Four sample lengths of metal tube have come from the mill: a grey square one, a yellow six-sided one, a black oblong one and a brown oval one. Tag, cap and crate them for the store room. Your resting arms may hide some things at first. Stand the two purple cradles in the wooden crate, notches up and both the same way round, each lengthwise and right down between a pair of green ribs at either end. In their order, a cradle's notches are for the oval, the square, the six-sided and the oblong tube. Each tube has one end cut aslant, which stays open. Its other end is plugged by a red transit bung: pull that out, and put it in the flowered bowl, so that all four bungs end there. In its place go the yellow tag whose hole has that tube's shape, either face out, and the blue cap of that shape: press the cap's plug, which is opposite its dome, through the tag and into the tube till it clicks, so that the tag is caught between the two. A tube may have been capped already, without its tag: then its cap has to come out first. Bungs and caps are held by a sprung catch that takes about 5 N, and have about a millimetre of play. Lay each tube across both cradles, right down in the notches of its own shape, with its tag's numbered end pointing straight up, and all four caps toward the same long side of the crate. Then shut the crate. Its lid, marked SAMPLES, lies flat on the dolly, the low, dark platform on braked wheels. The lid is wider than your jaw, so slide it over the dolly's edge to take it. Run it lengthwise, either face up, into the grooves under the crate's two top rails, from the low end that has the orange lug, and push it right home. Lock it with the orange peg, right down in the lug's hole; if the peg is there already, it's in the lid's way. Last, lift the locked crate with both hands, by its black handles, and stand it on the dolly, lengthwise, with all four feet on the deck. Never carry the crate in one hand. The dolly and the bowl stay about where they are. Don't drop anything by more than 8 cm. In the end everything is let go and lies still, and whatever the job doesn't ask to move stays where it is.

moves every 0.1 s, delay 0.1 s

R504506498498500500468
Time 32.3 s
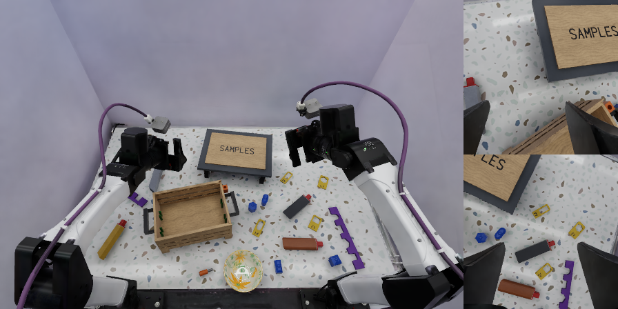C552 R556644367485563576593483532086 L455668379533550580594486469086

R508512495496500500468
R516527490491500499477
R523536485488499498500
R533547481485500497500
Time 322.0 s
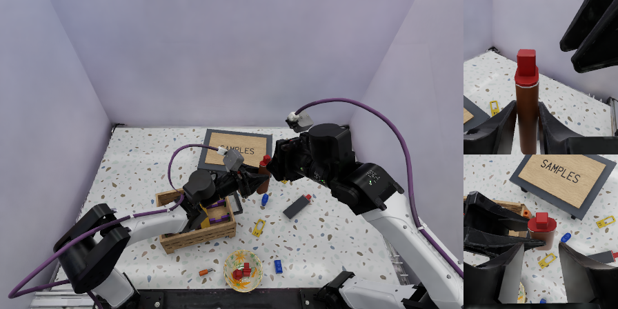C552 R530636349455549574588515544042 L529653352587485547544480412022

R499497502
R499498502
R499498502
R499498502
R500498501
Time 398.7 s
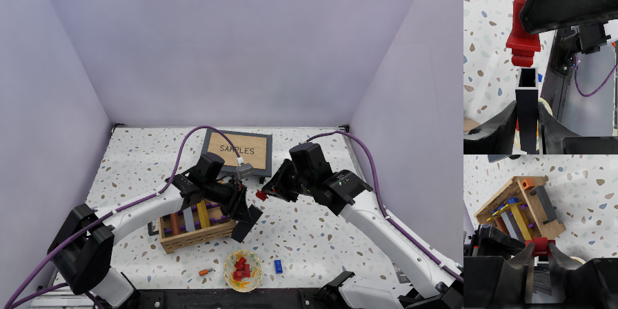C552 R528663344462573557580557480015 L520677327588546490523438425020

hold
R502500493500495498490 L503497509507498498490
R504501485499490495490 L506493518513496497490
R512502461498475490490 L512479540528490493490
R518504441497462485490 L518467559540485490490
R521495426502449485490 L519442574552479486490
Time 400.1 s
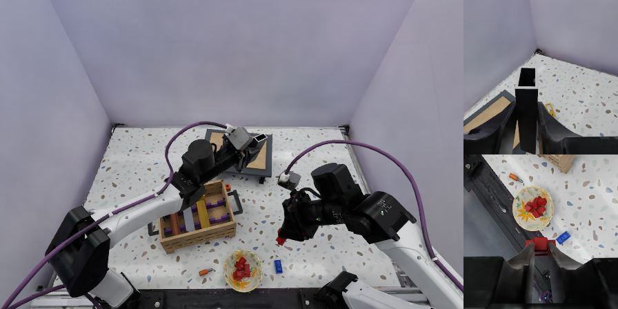C552 R532660310433572519554530578015 L522638370578490562563519424020

R445528500526448510490 L427522552523452494490
R449531492525449512490 L431543540512459499490
R452531486525449514490 L438544528507467501490
R456529480523451517490 L453534515503477500490
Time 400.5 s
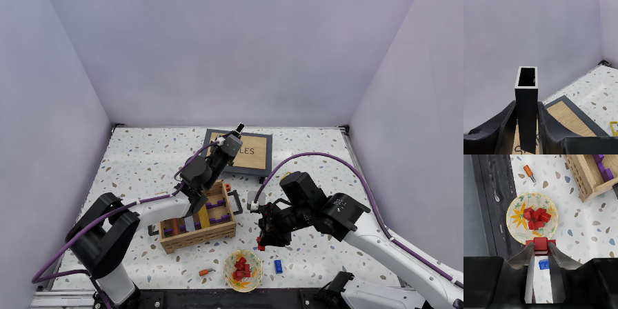C552 R519674307427568496509515598015 L507647384551475582585532457020

R459531476520453517490 L466527508501484500490
R468536473514460514490 L476515504501489499490
R475539471509466511490 L482508502501492499490
R487538472503476506490 L484505502501493498490
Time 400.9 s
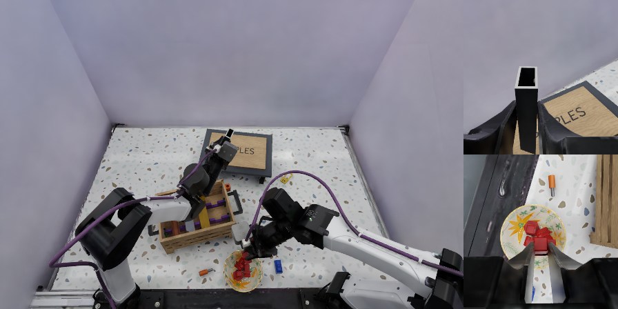C552 R510687300427563474466499594015 L500654387541476588588534468020

R495536474498483502490 L485505501500494498490
R499527481497490500490 L485506501500494498490
R500519486496493500490 L485507501500494498490
R498509491497495501490 L487506501500495499490
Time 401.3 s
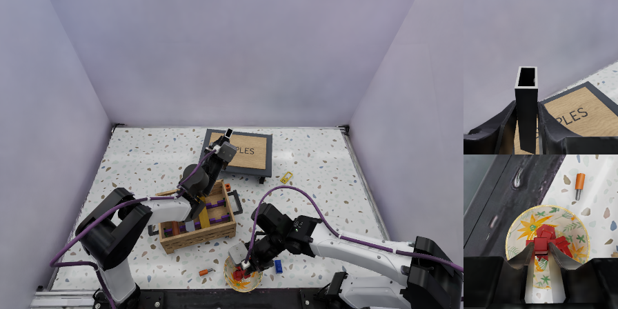C552 R511699293433564464452499588015 L499654387540475588589534469020

R497503493497496502490 L492503501500496499490
R497501493497497502490 L496501501
R497501493496497501490
R498501493496497501490
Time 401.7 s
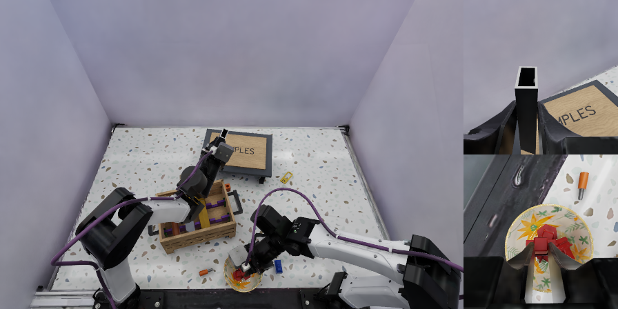C552 R511700293433564463451499587015 L496655387535474590591533474020

R498500493496497501490 L502502500
R498499494497498501490 L502502499
R498499495 L502502499
R498499497 L502501499
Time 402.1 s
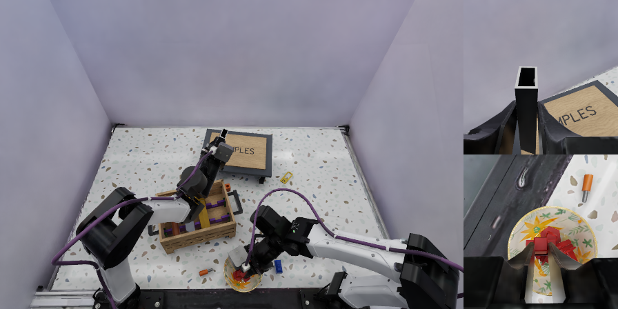C552 R510700292433563461450501586015 L496655387535474590591533474020

L502501499
hold
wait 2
R501501500500500499525
R501501501500500499525
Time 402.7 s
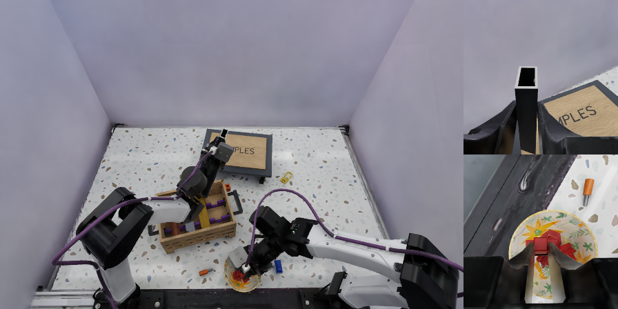C552 R510700291433562460449501586016 L496655387535474590591533474020

R501501501500500499523
hold
hold
hold
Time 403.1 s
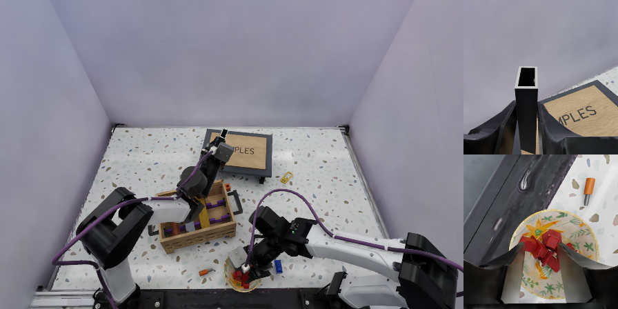C552 R510700291433562459449501586039 L496655387535474590591533474020

hold
R503496500499501498500
R505493499498502496500
R512491499495510489500
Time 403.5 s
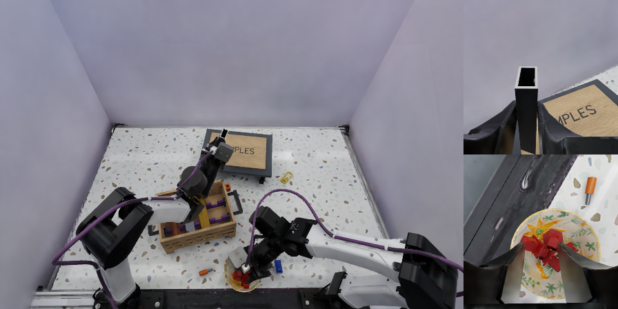C552 R511701290434563459449503586039 L496656387535474590591533474020

R517489500492518483500
R527489504490533474500
R534491506488544467500
R537493508488553465500
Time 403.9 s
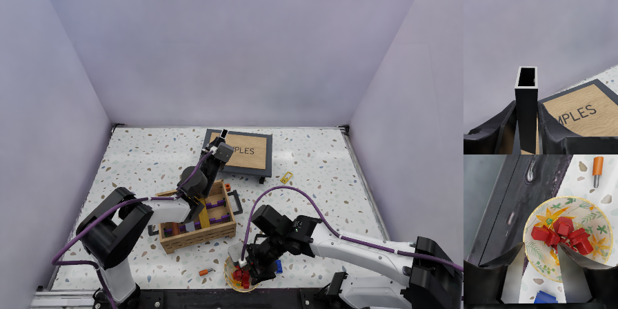C552 R515698290438569464465517592039 L496656387535475590591533474020

R537495509489558466500
R533494511492559472500
R529490513495558478500
R524489516499558484500
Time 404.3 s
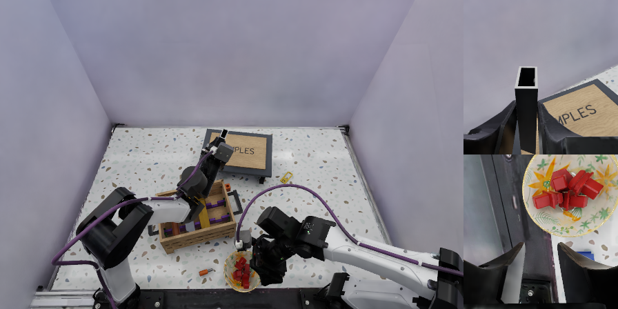C552 R525697291448584483518530594039 L496656387535475590591533474020

R520490519501558488500
R518496521502558492500
R518501523503558495500
R521508523504558497500
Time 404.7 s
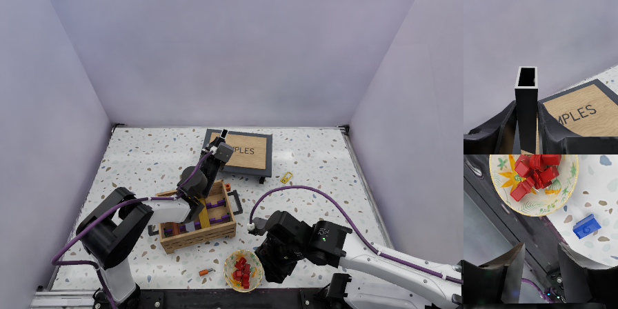C552 R530694294455589506564527572039 L496656387535475590591533474020

R524515522504558498500
R525518520505553499500
R523518520506547501500
R520516517506537501500
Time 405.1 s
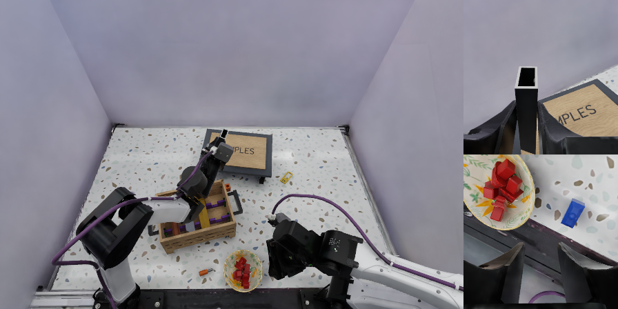C552 R535697297464590526590526535039 L496656387535475590591533474020

R517513515506528501500
R513510512506519500500
R510508510506512499500
R508505509506508499500
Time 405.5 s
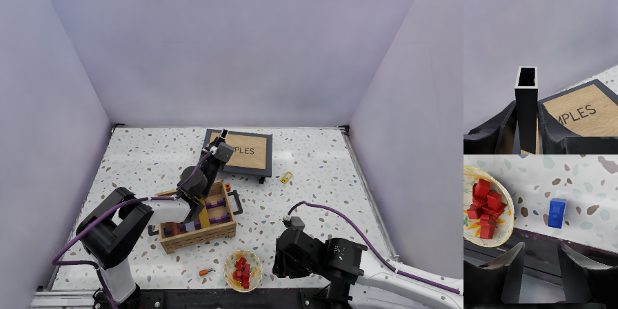C552 R539701298470589534595527513039 L496656387535475590591533474020

R506503509506506499500
R505502509505505499500
R505502509505504498500
R505503509505504498500
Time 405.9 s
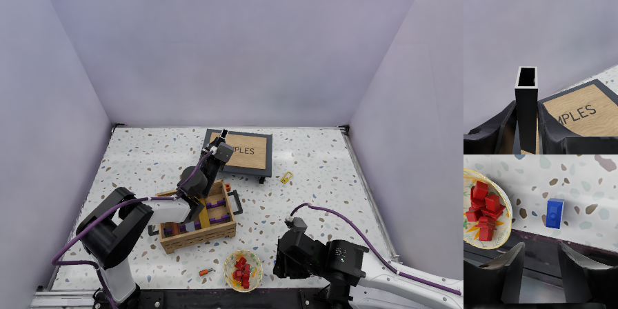C552 R540702298470588536595528511039 L496656387535475590591533474020

R504502508505504498500
R503501507504503499500
R500499505503502500500
R499499503
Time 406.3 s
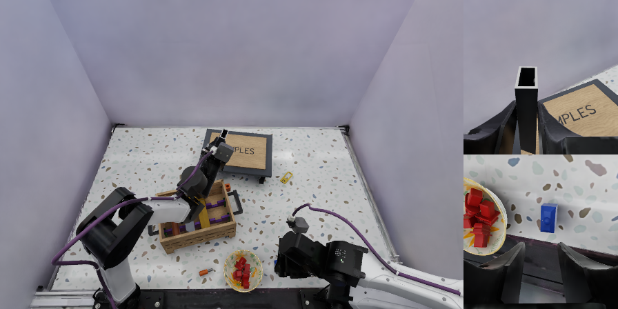C552 R541702299473588540596525509039 L496656387535475590591533474020

R499499502
hold
hold
hold
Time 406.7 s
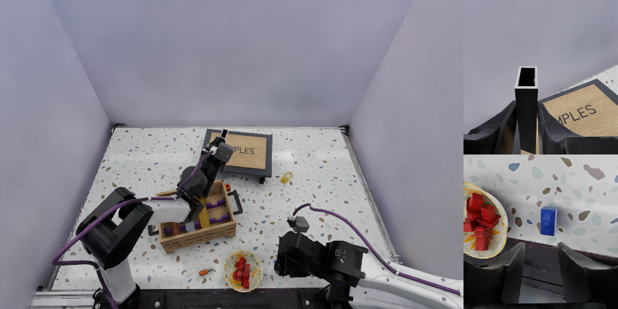C552 R541702300473587541596526508039 L496656387535475590591533474020

hold
R499504501498499498500
R497508503498499495500
R497515505495500490500
R498520506494500487500
R498516506494501489500
R495509507496501492500
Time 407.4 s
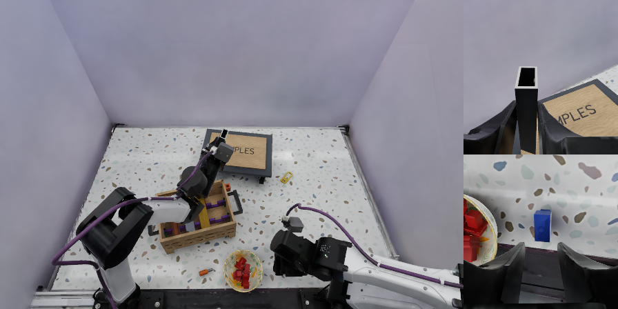C552 R542709301485592536599514506039 L496656387535475590591533474020

R493503508498500495500
R492501508498500495500
R494501507498501495500
R496501507498501495500
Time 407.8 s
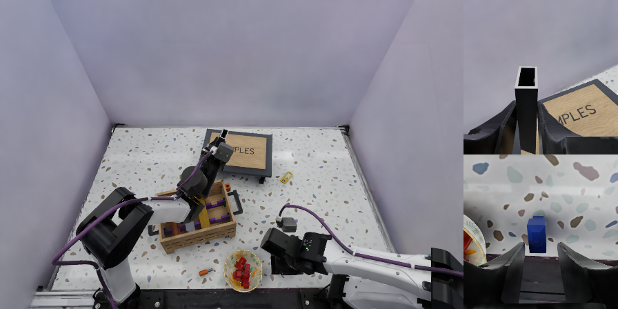C552 R542713302494595532600505504039 L496656387535475590591533474020

R496501507498501495500
R497502507498501495500
R497500506499501496500
R497497505
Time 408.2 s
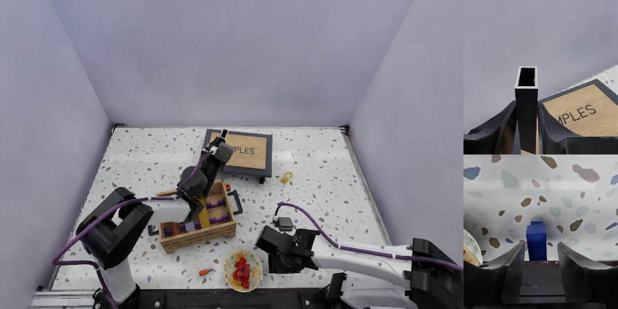C552 R542716302501596529600499502039 L496656387535475590591533474020

R497494505
R496494505
R496494505
R496494505
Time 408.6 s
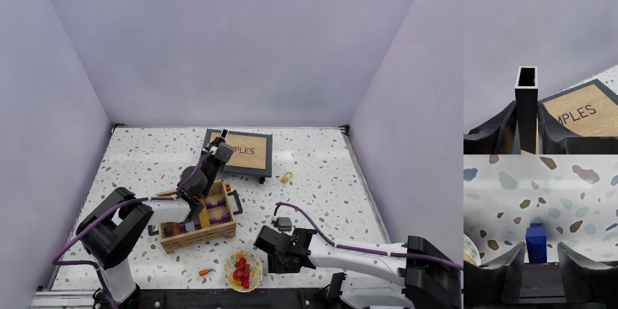C552 R542716302502596528600498502039 L496656387535475590591533474020

R498495504
R501497501
R504500499
R504500498
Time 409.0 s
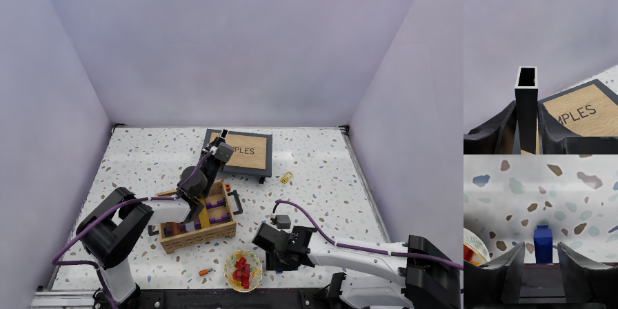C552 R541714304501595530600499502039 L496656387535475590591533474020

R503500498
hold
hold
hold
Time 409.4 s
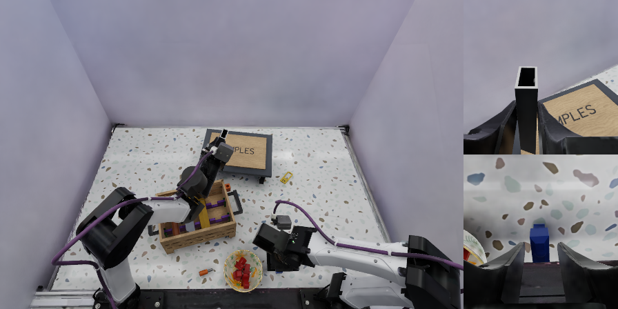C552 R541715303502596529600498502039 L496656387535475590591533474020

hold
hold
R499500500500499500461
R499500500500499500461
R499500501500500500475
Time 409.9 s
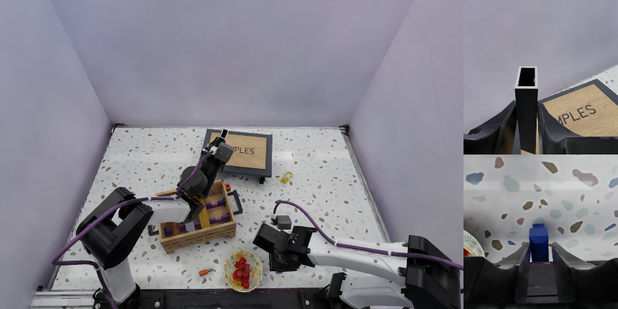C552 R542715303502596529600497502022 L496656387535475590591533474020

R499500501500500500481
R499500500500500500481
R499500500500500500481
R501497499
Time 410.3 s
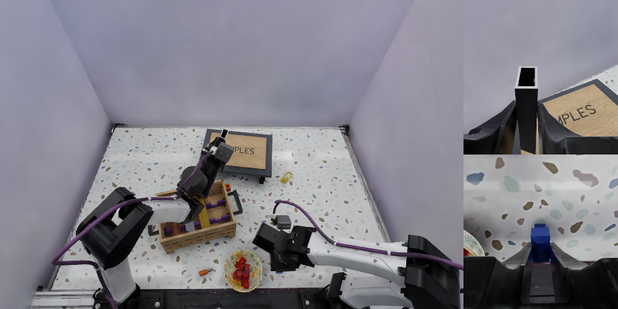C552 R542714303502596529600497502019 L496656387535475590591533474020

R503495498499501499490
R504488500
R504483502
R505480513
R506479523
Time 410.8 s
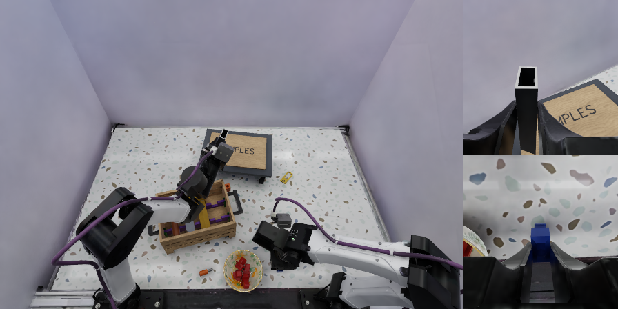C552 R542711304503596529600496501019 L496656387535475590591533474020

R507482543501503501490
R506486557502506503490
R512494569501513503490
R515498576501518504490
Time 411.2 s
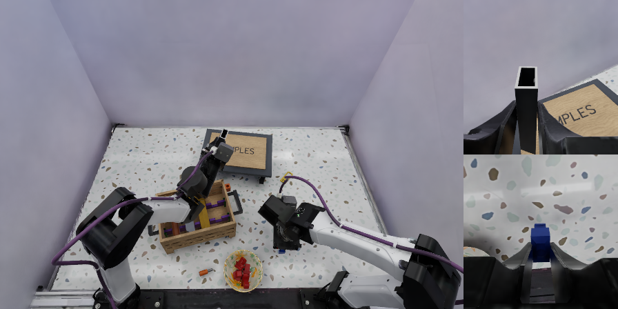C552 R545706319506595530600496491019 L496656387535475590591533474020

R517499580501521504490
R518498581502521504490
R517498582502520504490
R516498581502520504490
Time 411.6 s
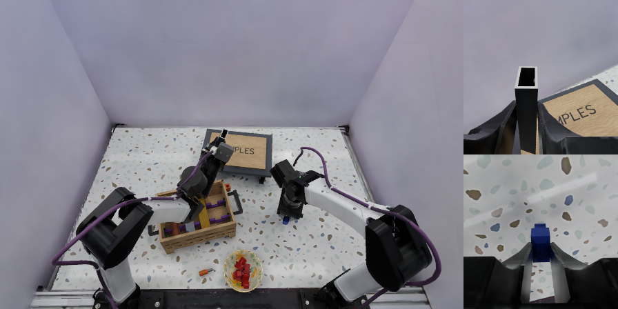C552 R553705344514595527594496466019 L496656387535475590591533474020

R517499576500520504490
R518501569498522503490
R518502561497521503490
R517502557497520502490
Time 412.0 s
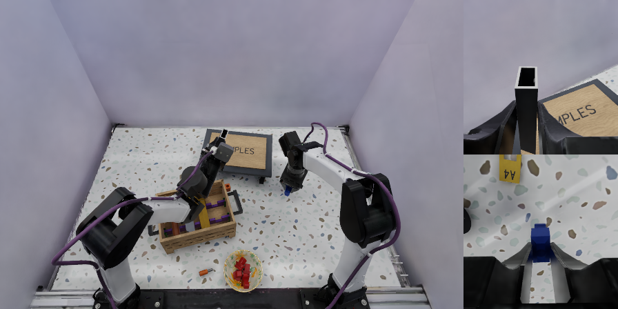C552 R560705372519595526584498446019 L496656387535475590591533474020

R513505548498516502490
R511508543499513502490
R507511529499509501490
R505512521499507501490
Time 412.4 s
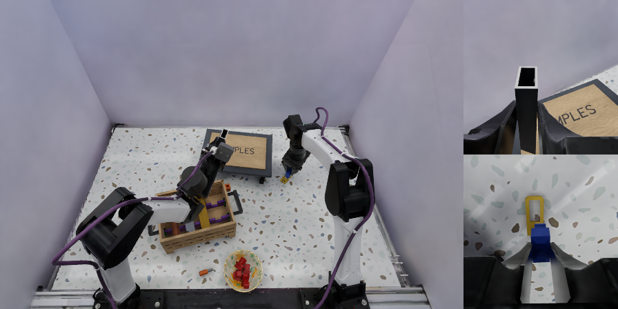C552 R564707391521595524576500435019 L496656387535475590591533474020

R502511509498505501490
R501510502498503501490
R500506499499503501490
R500503498
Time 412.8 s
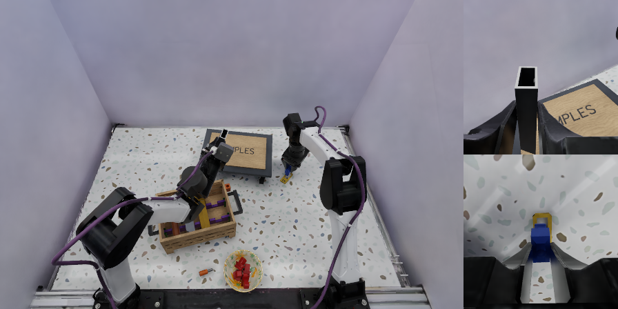C552 R565710395521595522574499433019 L496656387535475590591533474020

R500503498
R500503498
R500503498
R500503498
R500503498
R500503498
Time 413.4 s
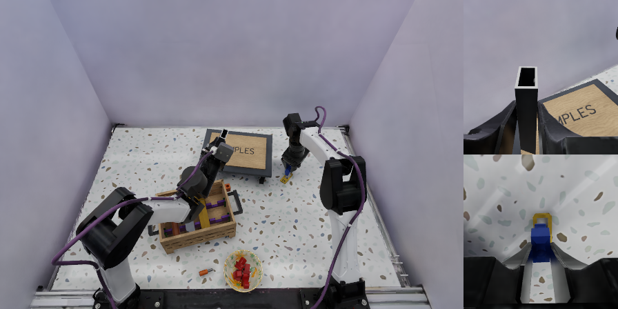C552 R565710395521595522573499432019 L496656387535475590591533474020

R500502498
hold
hold
hold
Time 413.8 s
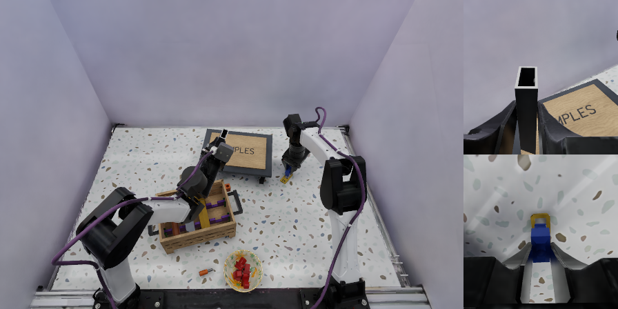C552 R565711394522595521572499431019 L496656387535475590591533474020

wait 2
R499501501
R500503502500500500490
R500503502
R500502502
R500502502
R500502501
R500502502
R500502502
R499502502
R499502502
R499500502
R499498502
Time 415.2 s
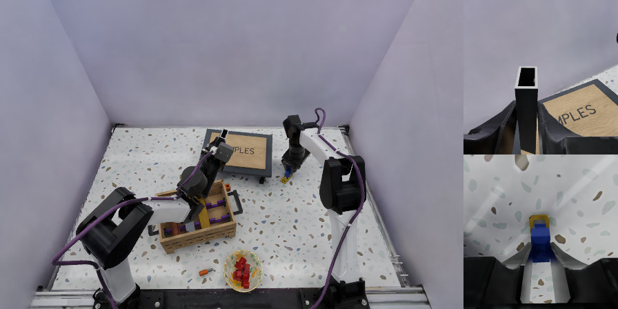C552 R565712394522596520572498431019 L496656387535475590591533474020

R499497502
R499497502
R499497502
R499497502
R499497502
R500498501
hold
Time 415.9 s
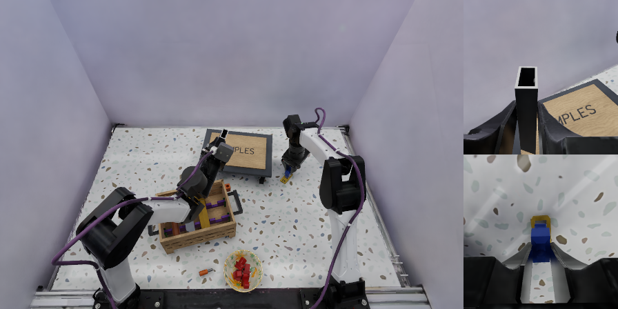C552 R565712395522595520572499431019 L496656387535475590591533474020

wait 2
R500501499
R500502499
R500505498498500500490
R500508498
R500509497
R500510498
R500509498
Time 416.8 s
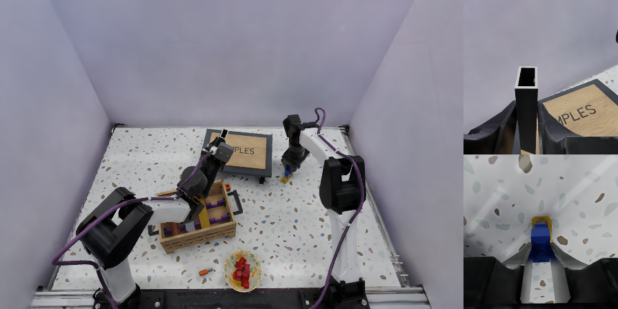C552 R565712395522595521572499431019 L496656387535475590591533474020

R500509498
R500508497
R500507497
R500507497
R500507497
R500507497
R500506497
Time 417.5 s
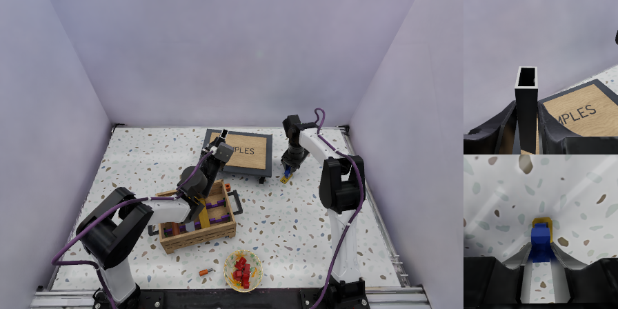C552 R565713395522595520572499431019 L496656387535475590591533474020

R500504497
R500504497
R500501497499498500490
R500498497499497501490
R500498496
R500498497
R500498496
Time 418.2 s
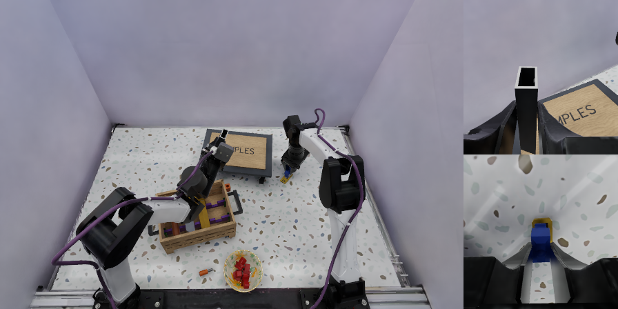C552 R565713395521596520572499431019 L496656387535475590591533474020

R500498496
R500498496
R500498496
R500498496
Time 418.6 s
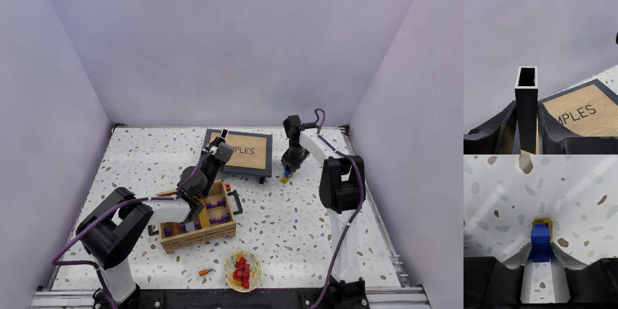C552 R565713395521596520572499431019 L496656387535475590591533474020

R500498496
R500498496
R500497496
R500498496
R500497496
R500497496
R500498496
R500498496
R500498496
R501498496
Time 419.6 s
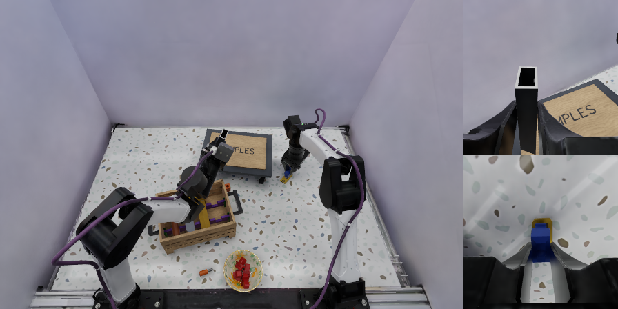C552 R565713395520596521573499432019 L496656387535475590591533474020

R501498496
R501498497
R500498498
R500498499
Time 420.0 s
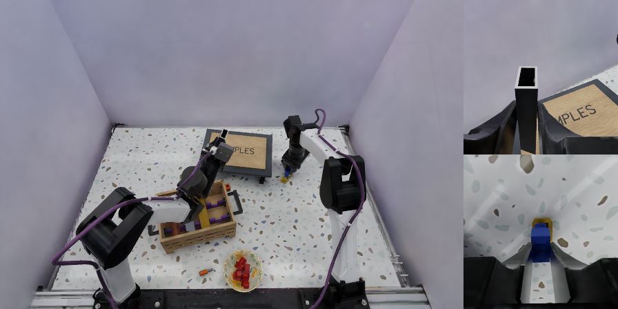C552 R565713395520596521573499432019 L496656387535475590591533474020

R501498499
R501498499
R501498499
R500498500
R500497504
R500497507503501500490
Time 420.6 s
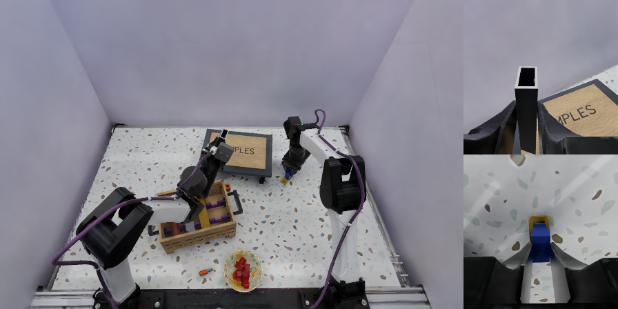C552 R565714392520596517574496433019 L496656387535475590591533474020

R500497507504501500490
R499497507504501500490
R499497507504501500490
R500497506503501500490
R501497505
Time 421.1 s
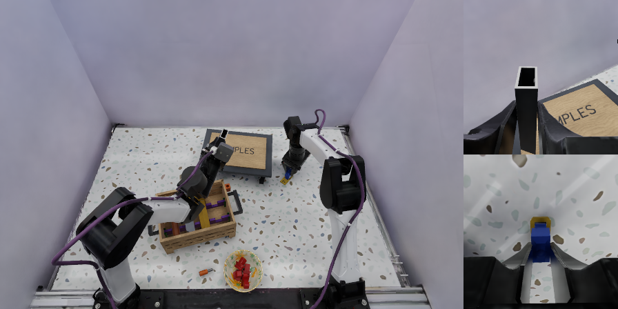C552 R565714393520596518574497432019 L496656387535475590591533474020

R501497503
R500497502
R500497502
R500498502
R501498501
R501498501
R501498501
R500499501
R500500500
R500501500
R500503498500499500490
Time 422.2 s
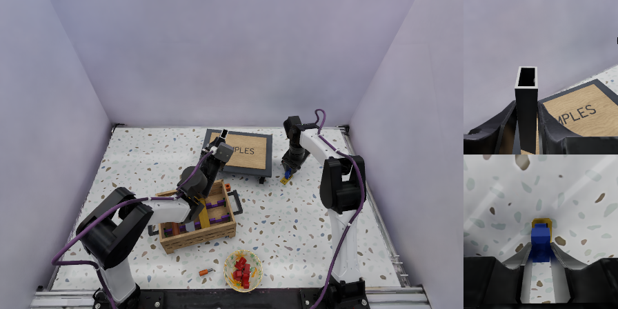C552 R565714394520596519573498432019 L496656387535475590591533474020

R500504497
R500505495498499500490
R500505495
R500505495
